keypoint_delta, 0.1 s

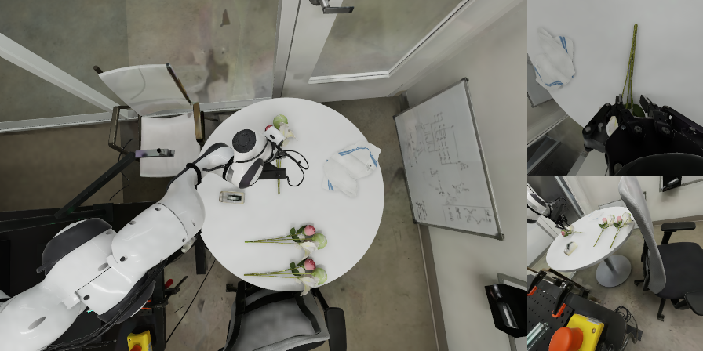R 49 877 138, 30 95 2, -95 30 -3, 45. Camera 961, 0 100 7, 100 0 0

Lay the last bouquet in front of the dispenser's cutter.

R508518502505500498496502498
